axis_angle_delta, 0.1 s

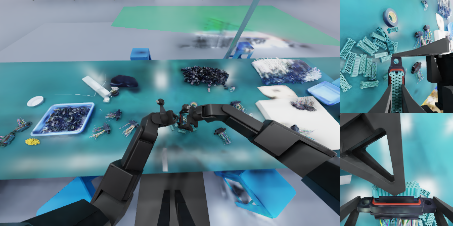R 459 -39 137, 10 75 -66, 99 -13 1, 93. L 460 -12 156, 39 -70 -60, -8 -68 73, 12. Base. Camera 219 25 628, 50 0 -87, 0 -100 0

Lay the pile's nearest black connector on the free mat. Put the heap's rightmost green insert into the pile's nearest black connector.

right position: 0.0 0.1 0.1; rotation: 1.00 -0.03 -0.09 0.3; gripper: 5.1
left position: -0.1 -0.3 -0.2; rotation: 0.97 -0.17 -0.16 2.3; gripper: 0.0
base: 0.0 0.0 0.0
